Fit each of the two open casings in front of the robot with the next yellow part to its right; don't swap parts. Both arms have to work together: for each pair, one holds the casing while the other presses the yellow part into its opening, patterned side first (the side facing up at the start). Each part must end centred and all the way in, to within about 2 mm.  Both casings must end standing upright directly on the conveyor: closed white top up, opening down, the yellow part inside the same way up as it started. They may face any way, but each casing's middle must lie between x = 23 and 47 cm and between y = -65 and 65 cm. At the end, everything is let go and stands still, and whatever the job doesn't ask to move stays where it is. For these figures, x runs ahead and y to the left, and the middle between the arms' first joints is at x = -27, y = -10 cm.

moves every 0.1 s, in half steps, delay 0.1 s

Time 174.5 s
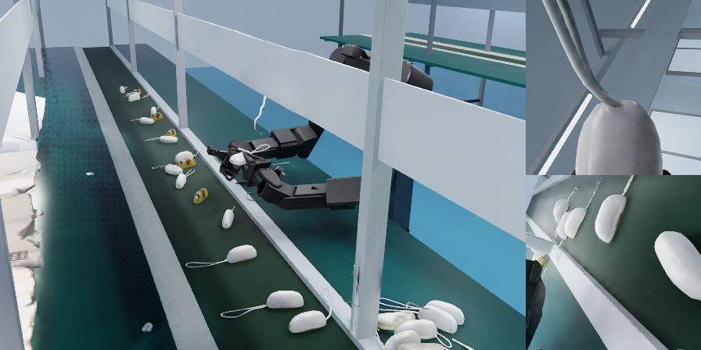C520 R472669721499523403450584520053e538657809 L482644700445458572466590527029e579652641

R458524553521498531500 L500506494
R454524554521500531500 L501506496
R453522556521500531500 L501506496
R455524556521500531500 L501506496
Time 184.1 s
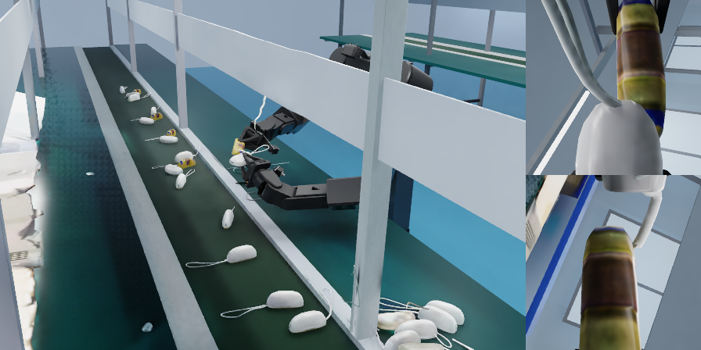C520 R479640721441504419530409473021e531637833 L482645700444459572467591527029e579652641

R496498482
R494498481
R488500485
R488502485
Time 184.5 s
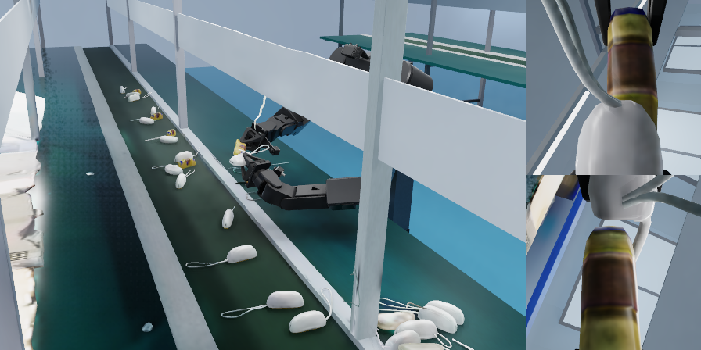C520 R480640718442503419531409474021e530639831 L482645700444459572467591527029e579652641

R491500484
R491500488
R490498492
R488496498
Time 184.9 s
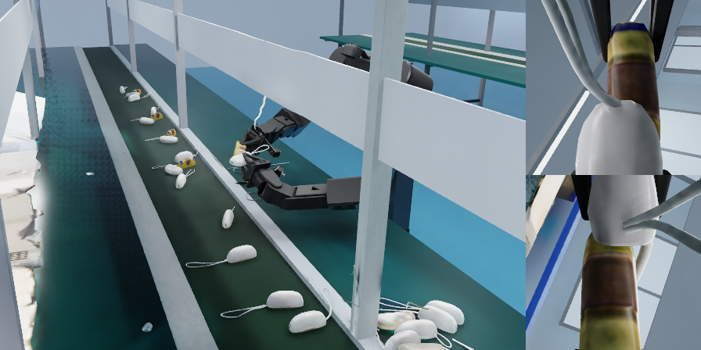C520 R480640715442503419531409474021e530640829 L482645700444459572467591527029e579652641

R488496498
R490496499
R490496499
R494498500
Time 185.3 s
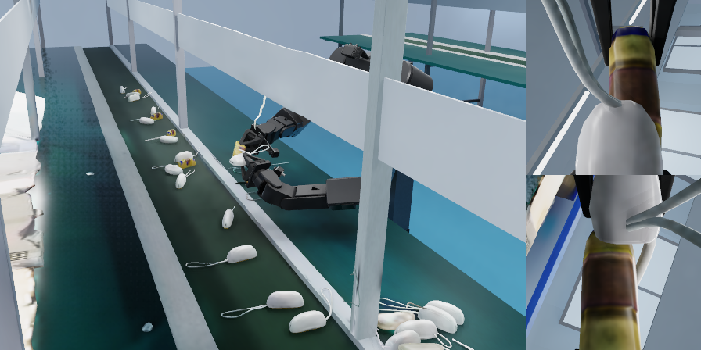C520 R479640715441503419532409473021e529640828 L482645700444459572467591527029e579652641

hold
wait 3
R499492496498498499500
R499486491494496498500
R500490487494498498500
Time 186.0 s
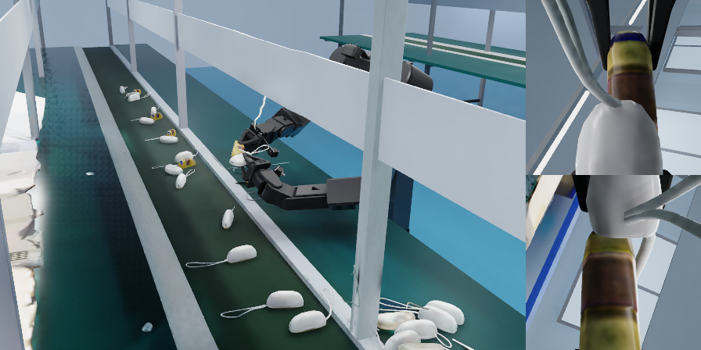C520 R478639715441503419532409474021e529640828 L482645700444459572467591527029e579652641

R500500487
R501502485
R501504485
R502506484
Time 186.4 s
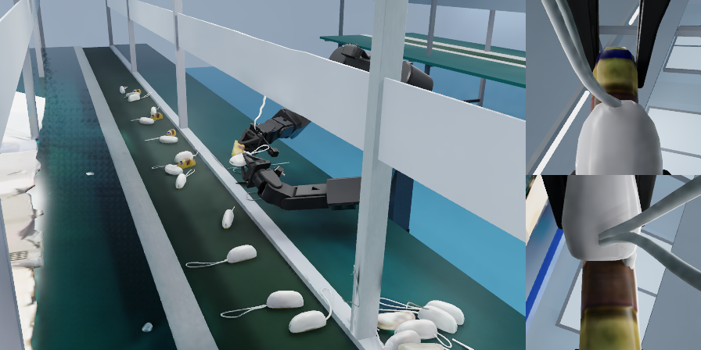C520 R479639712442501418532408476021e528641825 L482645700444459572467591527029e579652641

R502508484
R500506487
R501504490
R503504491
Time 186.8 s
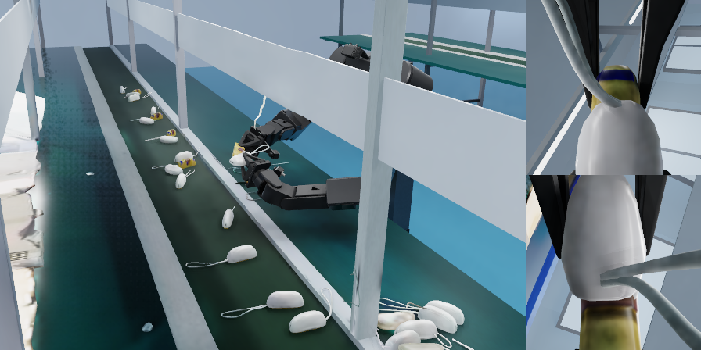C520 R479640709442501418531408476021e527642823 L482645700444459572467591527029e579652641

R505506487
R505506487
R503502492
hold
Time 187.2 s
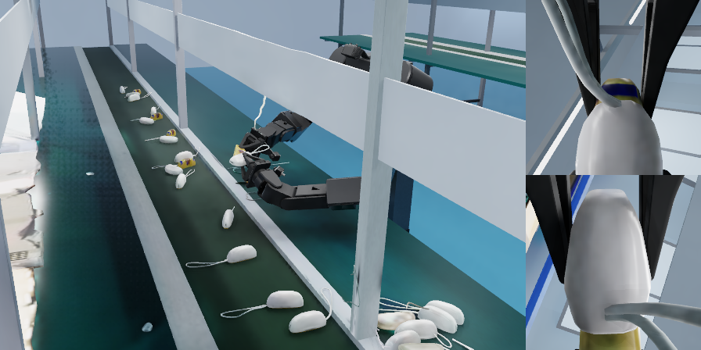C520 R480641707442502418531408476021e527643821 L482645700444458572467591527029e579652641

hold
hold
R506502494
R511506487
R513506488
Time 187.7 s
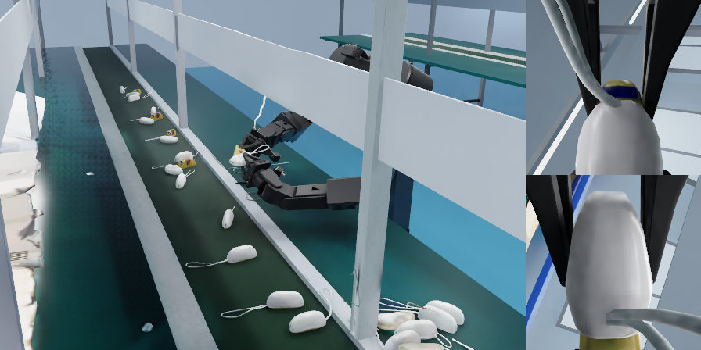C520 R480641706442502419532408476021e527644820 L482645700444458572467591527029e579652641

R509504493
R505504498501500498514
R505504498501500498513
R506500496501498498509
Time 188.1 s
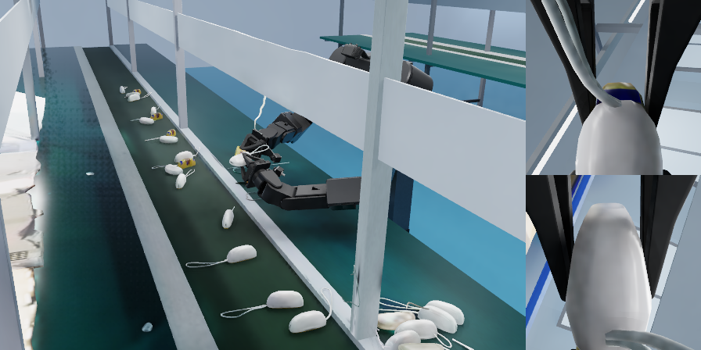C520 R480642705442502419531408475028e527644819 L482645700444459571467591527029e579652641

R505500498
R504498499
hold
R501498498504484495500
R497496497510470491500
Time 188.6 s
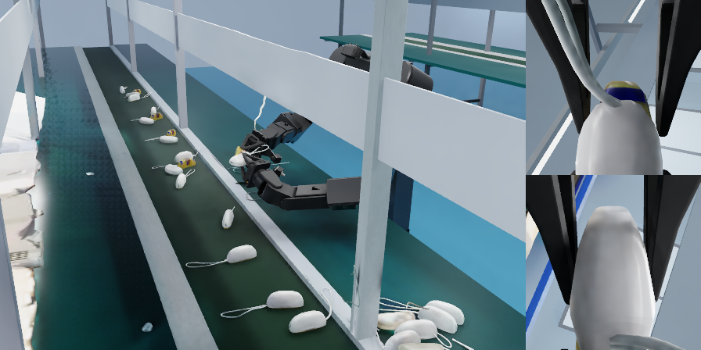C520 R482642704444503417530408476032e526643819 L482645700444459571467591527029e579652641

R480496508515470495500
R478498509515472495500
R476506508517472493500
R474506508515472493500
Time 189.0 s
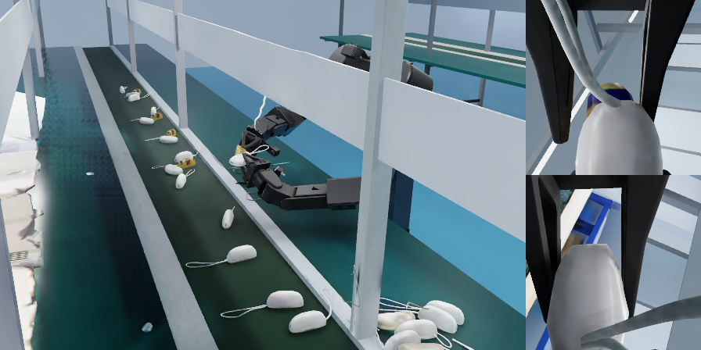C520 R482641703468514406531408476033e520636822 L482645700444459571467591527029e580652641

R471504509516472491500
R471506509516472491500
R469504510515474493500
R470506508515474493500
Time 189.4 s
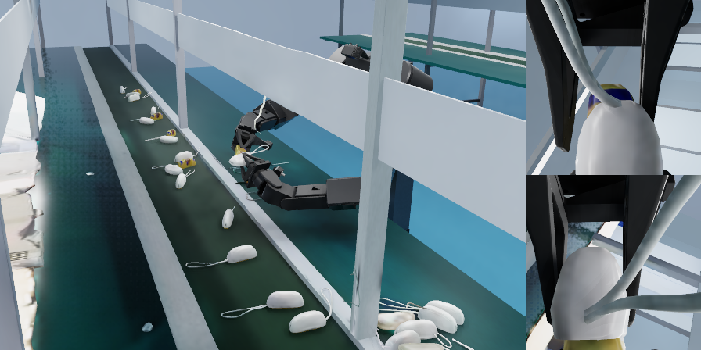C520 R481641702494525403532408475033e513628820 L482645699443458571467591527029e580652641

R472506507516474491500
R473506505516474491500
R479504499508488494495
R481506500501502496495
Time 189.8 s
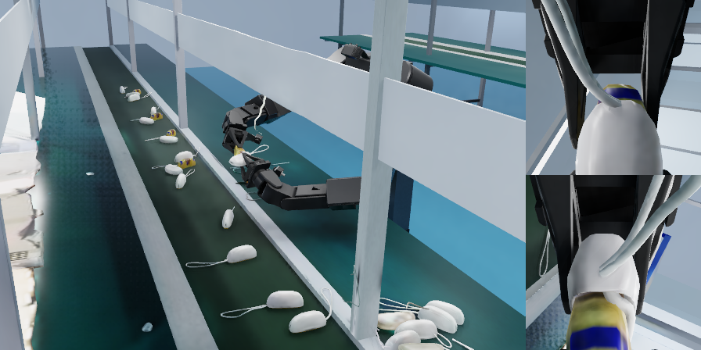C520 R479641703516534407533410473032e508621817 L482645700443459571467591527029e580652641

R494510504
R494510504
R497510503
R497510503
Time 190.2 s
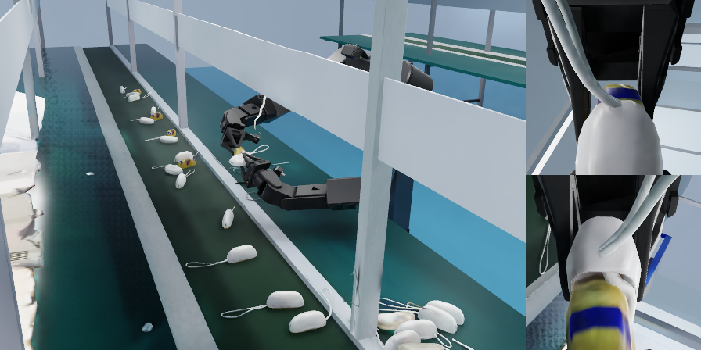C520 R477641703516534407533410473028e507621816 L482645700443459571467591527029e580652641

R499508502501500498482
R499504502501500498482
R497502501501500498489
R500502500500500500490
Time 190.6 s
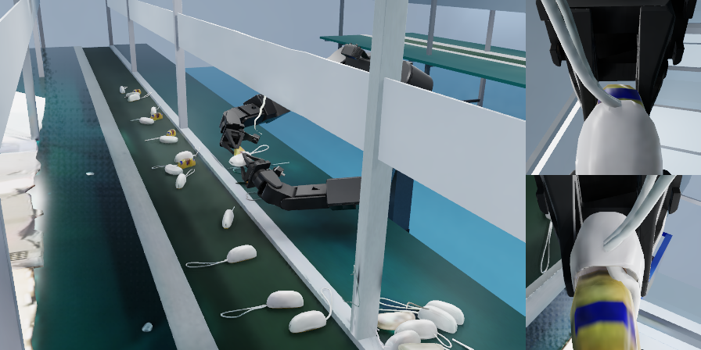C520 R477641703516534407532409473022e507621816 L482645700443459571467591527029e580652641

R500502500500500500490
R495498509
R490494516
R488494515
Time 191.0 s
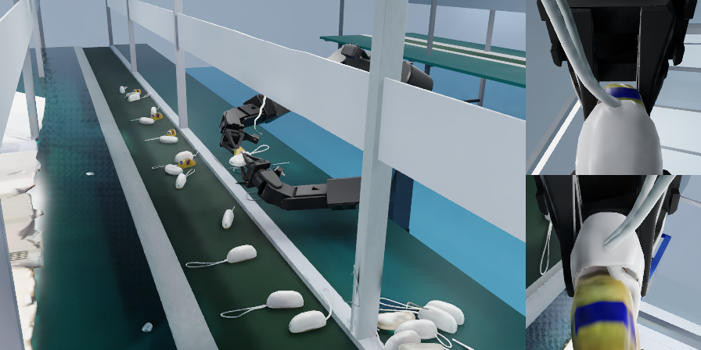C520 R477641704517533407532409473022e507621817 L482645700444459571467591527029e580652641

R489492519496518505490
R488492523493530508490
R504494525494516506490
R514498509493518508490
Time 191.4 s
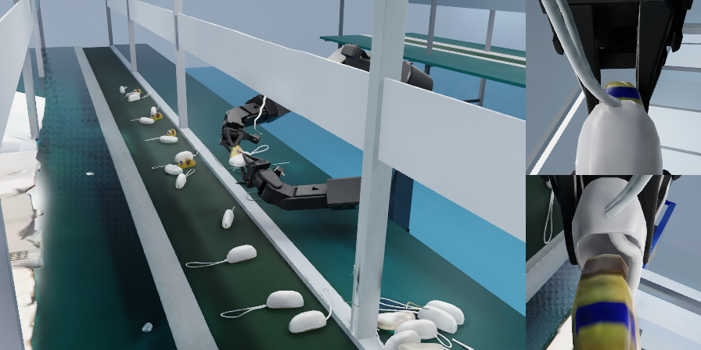C520 R474640706504531405531409472022e509621820 L482645700443459572468591526029e580652641

R510500501490530511490
R523502502488528511490
R522500499487528512490
R521500495488530511490
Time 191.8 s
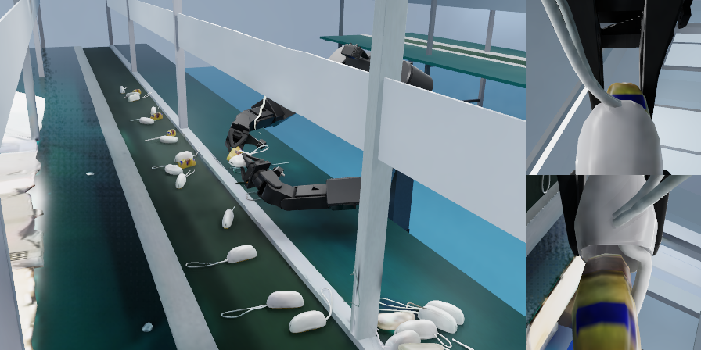C520 R474641706480523405531409471021e514626822 L482645700443459571468591526029e580652641

R522498491488530511490
R526488486489512507490
R523484489493498502490
R511484498
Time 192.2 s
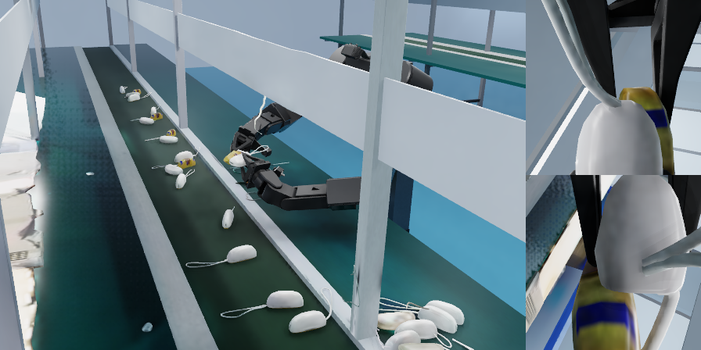C520 R475643706462518409530409470021e518632822 L482645699443459571467591526029e580652641

R511486498
R511486498
R510488497
R507494498
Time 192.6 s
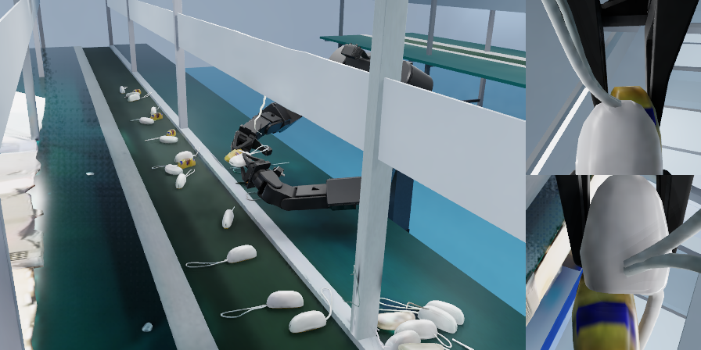C520 R475641705463516409531409471021e518632822 L482645699443459571467591526029e580652641

R504498499
hold
hold
hold
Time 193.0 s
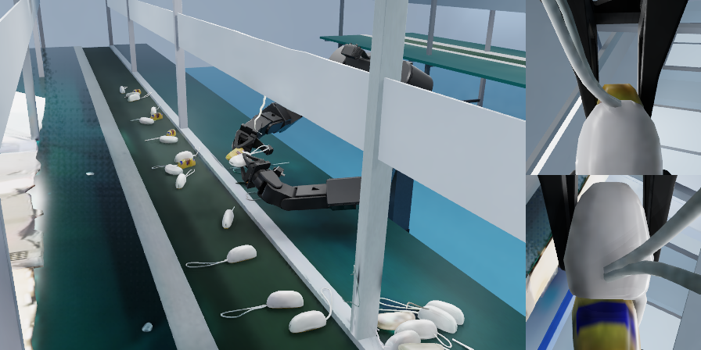C520 R476641705463516408531409472021e518633822 L482645699443459571467591526029e580652641

hold
R500500500
R501498496497504501490
R507502492
R517506487
R517508487
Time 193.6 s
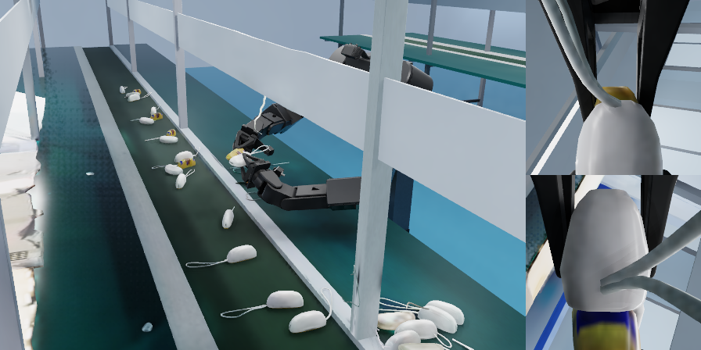C520 R477641704462514409532409473021e519634822 L482645699443459571467591526029e580652641

R515506488
R517508487
R519508488
R520510486
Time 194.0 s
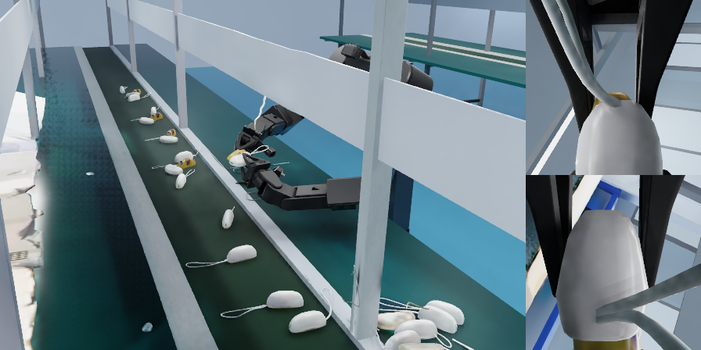C520 R478641703460514409532409472021e519635821 L482645699443459571467591526029e580652641

R520510486
R519510488
R518508491
R518508491
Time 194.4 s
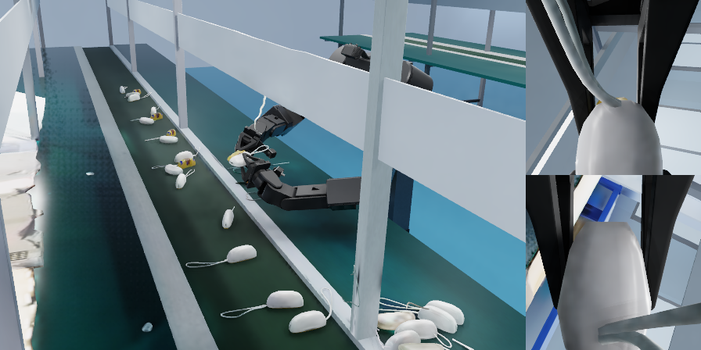C520 R478642702459513410532409472021e519636820 L482645699443459571467591526029e580652641

R518508491
R518508491
R518508491
R518508491
R518508491
R513506492
R513506494
R510502495
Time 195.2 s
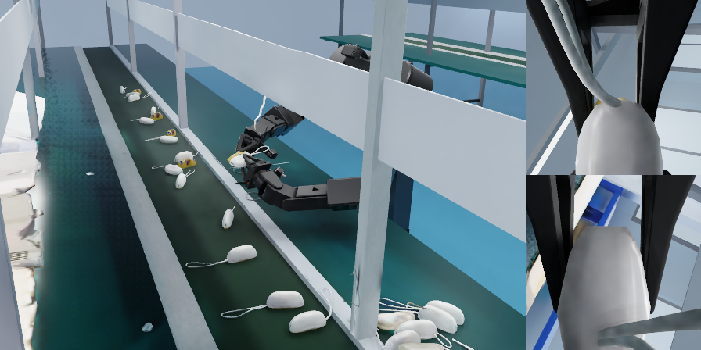C520 R479642702460514410532409472021e519636820 L482645699444459572467591526029e580652640

R510502495
R510500495
R510500495
R508500494
R508500494
R508500494
R508500494
R508500494
R508500494
R508500494
R505496498500496500516
R499494502501496498516
R487488508498502499512
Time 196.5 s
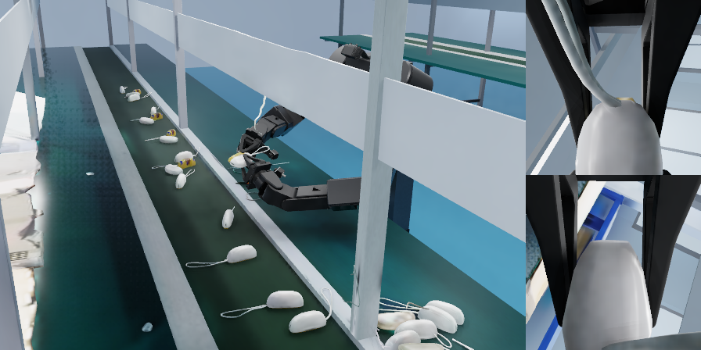C520 R481643701463515409532409472029e519636820 L483646699444459572468591526029e580652641

R476486513
R476488513
R476488513
R476488513
R476488513
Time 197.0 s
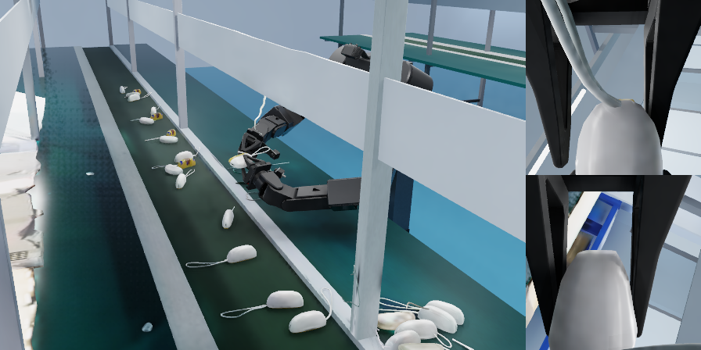C520 R482643701463515408531409473035e519636820 L483646699443459572468591526029e580652641

R477488511
R482490509
R484494509
R487498508
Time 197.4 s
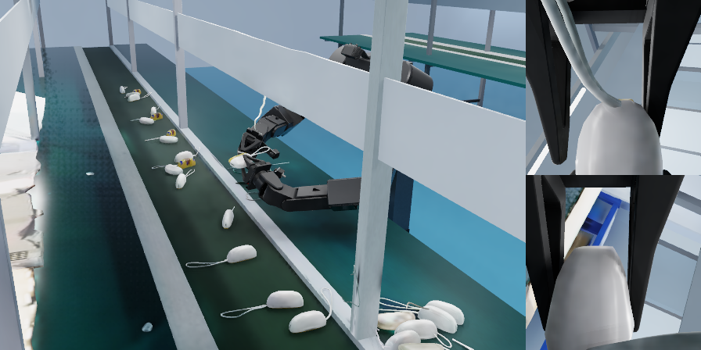C520 R482643701463515408531409473035e519636820 L483646699443459572468591526029e580652641

R490500505
R493500502
R495500502
R496500501
R496500501
R496500501
R496498501
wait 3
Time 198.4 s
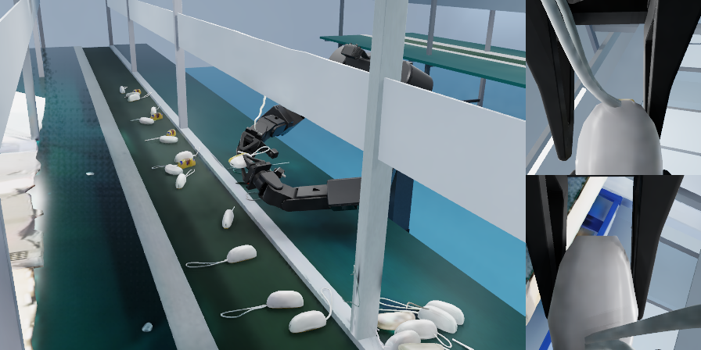C520 R480643702462515409531409473035e519635820 L483646699443459572468591526029e580652641

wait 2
R473494512503492499500
R448486522506486496500
R426484531507492498500
R455492520507488498500
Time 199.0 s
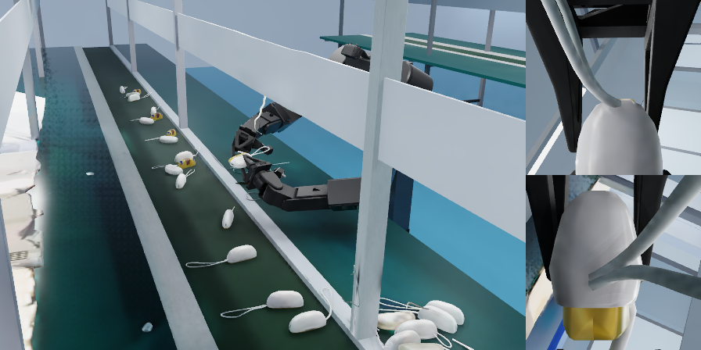C520 R475640704470517406531409473035e516631821 L483646699443459572468591526029e580652641

R488508509509484493500
R499508502506490496471
R498506499502498501471
R505510498503498499484
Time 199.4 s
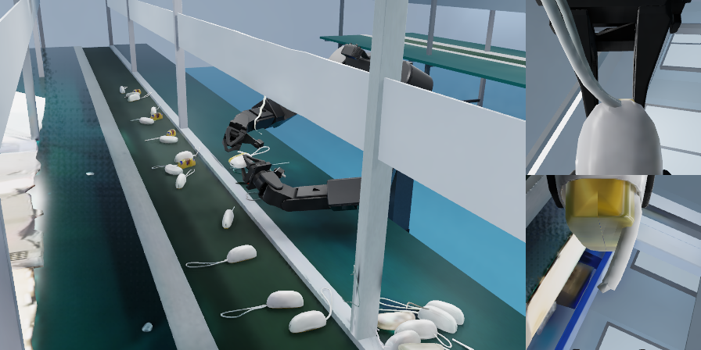C520 R470639706477520405531409473013e514627822 L483646699443459572468591526029e580652641

R508512496
R508510496503498499506
R508508496502498501506
R505504498500500500505
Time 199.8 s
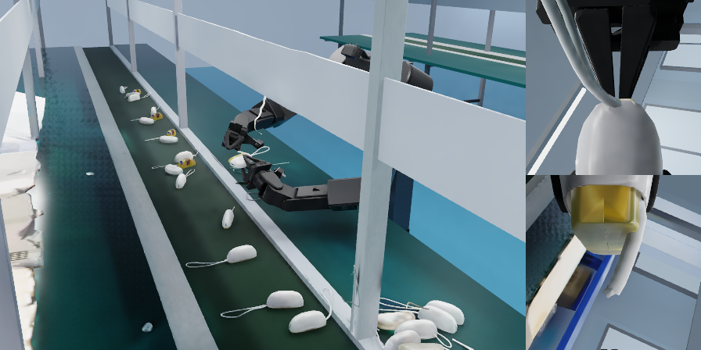C520 R471639706478521405530409473002e514627822 L483646699443459572468591526029e580652641

R524516481500500500505
R545526461500498500505
R549524462501496498505
R552520467499494497500
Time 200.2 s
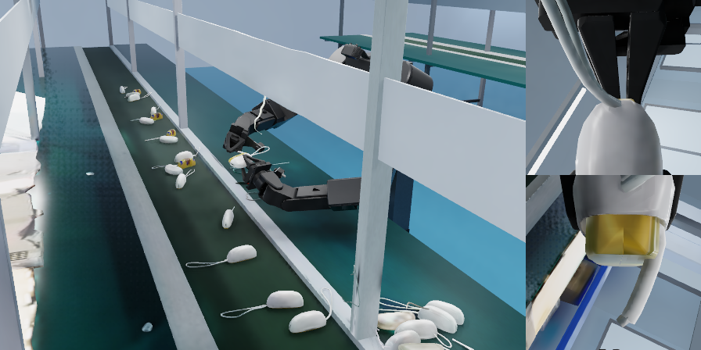C520 R472641703476522405531409471003e513628821 L483646699443459572468591526029e580652641

R537518479
R538520477
R542520472
R538518477
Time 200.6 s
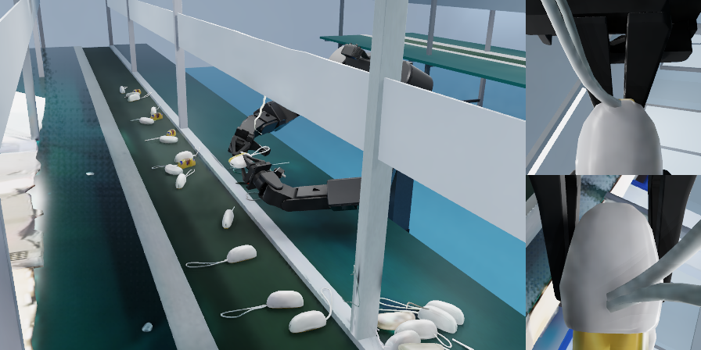C520 R477644699476522405531410471003e514630818 L483646699443459571468591526029e580652641

R534516482
R536516483
R536518483499494496500
R536516483499494496500
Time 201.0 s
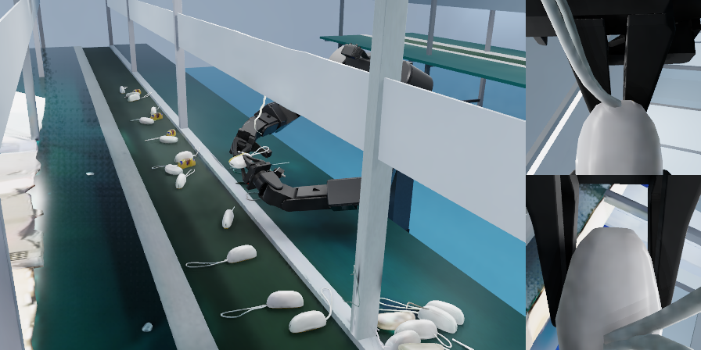C520 R477644698475521406532410471003e514631817 L482646699443459571468591526029e580652641

R535516485499494496500
R532514486499494497500
R530514487
R515508499
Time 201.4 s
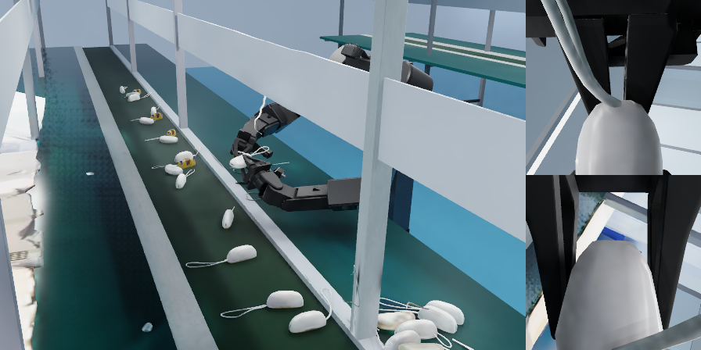C520 R478644698475521406532410471003e514631817 L482646699443459571468591526029e580652641

R503500510499496496500
R500498511
R490494516
R485488520
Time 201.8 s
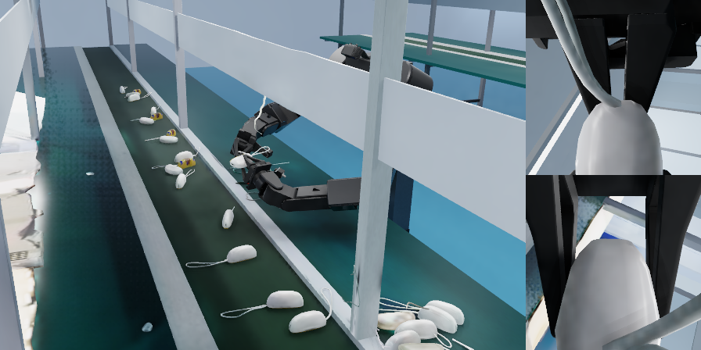C520 R478644698478522405531409472003e514631817 L483646699444459572468591526029e580652641

R479486524
R477488524
R476486521499506502500
R474484519499506502500
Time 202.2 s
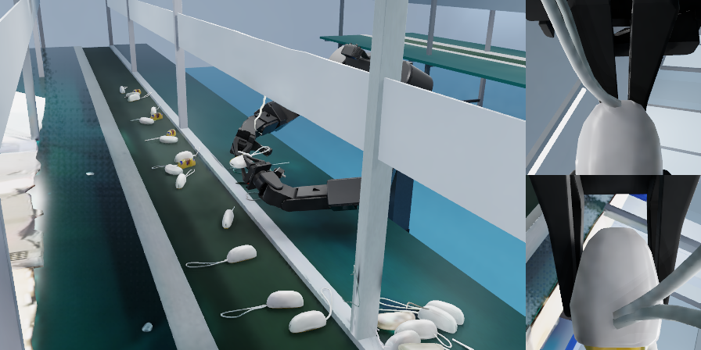C520 R478644701479523405530409472003e514630819 L483646699443459572468591526029e580652641

R475482517
R474480519497504503500
R473480516497506503500
R476484515
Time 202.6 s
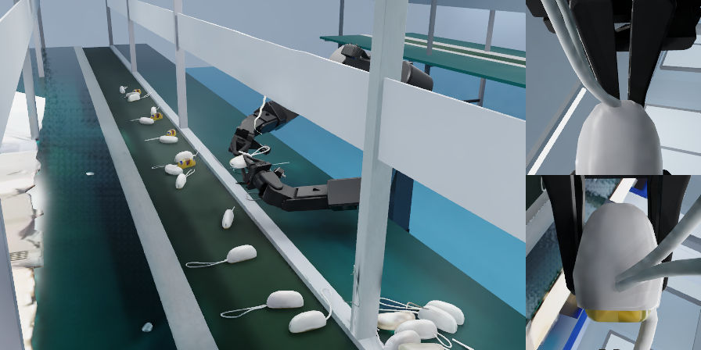C520 R477643703479522405530409472003e514629820 L483646699443459572468591526029e580652641

R482486510
R482488509
R482488509
R482488509
R487490508
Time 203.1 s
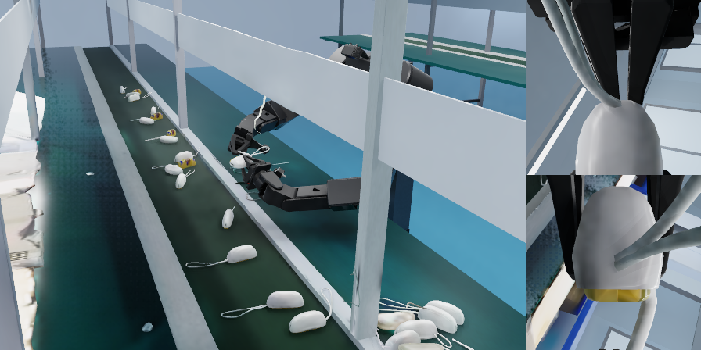C520 R475643703478522405530409472003e514629821 L483646699443459572468591526029e580652641

R492494504
hold
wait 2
R500498506 L501508492503496486490
R499498515 L502514484504490472490
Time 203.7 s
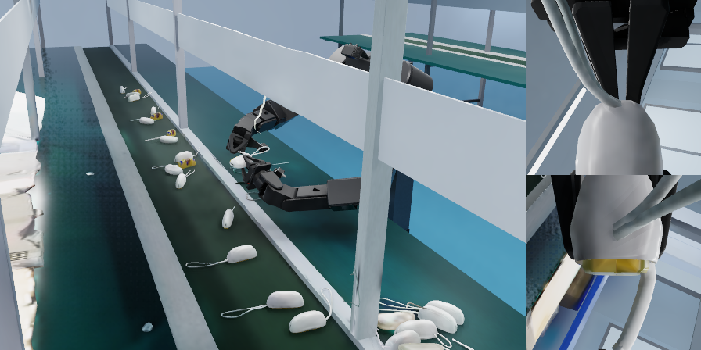C520 R474642704477521405530409472003e514628822 L482646700442460571470592526029e581652640

R499500521 L511516474505488468490
R501502522 L516526461503488467490
R505504523 L514538465502488465490
R506506525 L513534469504488465490
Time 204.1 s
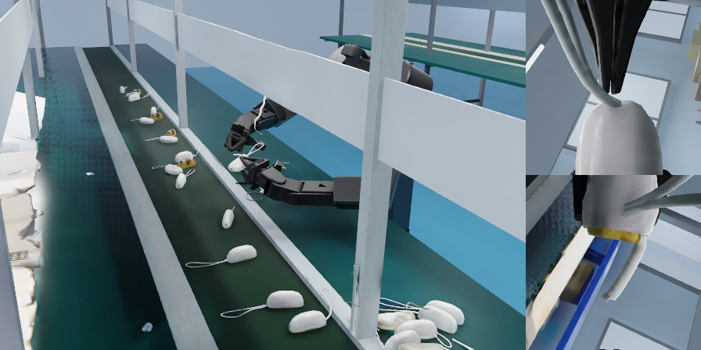C520 R472641708475521405531409472003e515627824 L480648696428473564489595528029e585651636

R505508527 L512530466503488467490
R510510525 L511534462504486465490
R510514525 L509534456504486465490
R510514525 L508534458503486467490
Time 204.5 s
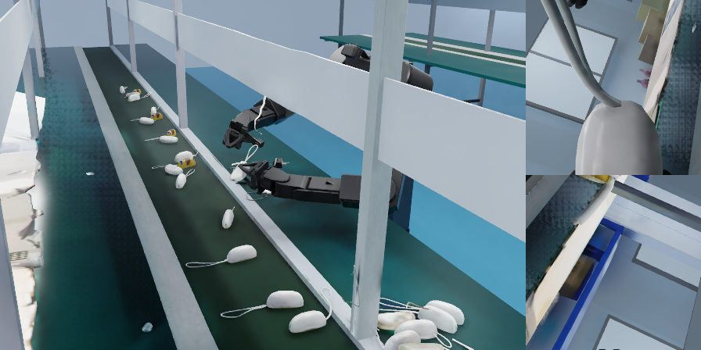C520 R470639713475521405531409472003e516625828 L480653691418491556511594532029e589650632

R508514526 L506534458501486466490
R506516525 L507536456504486465490
R500516523 L504532453504486465490
R497518520 L503532450501486466490
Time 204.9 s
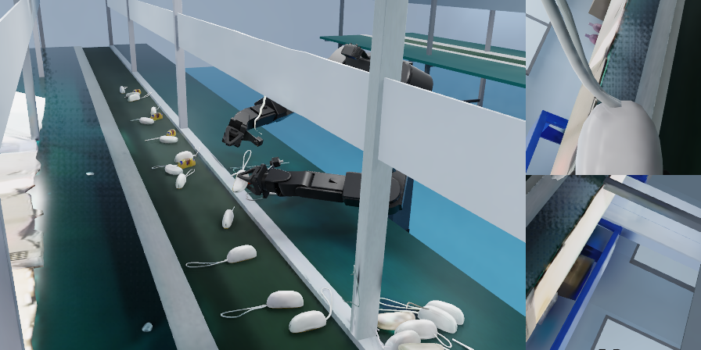C520 R470639718476520405532409473003e518623831 L480660686413511548532587538029e591648629

R490518516 L501532449501486466490
R490520511 L497526448500486468490
R495516507 L492522444500484470490
R501512504 L495530443501484466490
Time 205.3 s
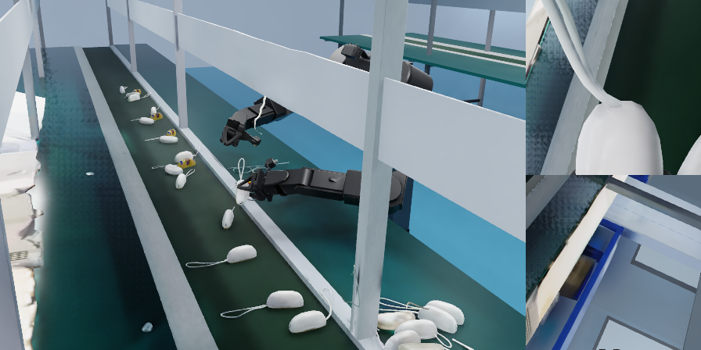C520 R467640720476521405531409472003e518623832 L480667680415532542550575544029e591646627

R504510499 L495538441502484465490
R506510500 L491540440502482465490
R506510500 L490538444502482465490
R506510500 L491538448502482465490
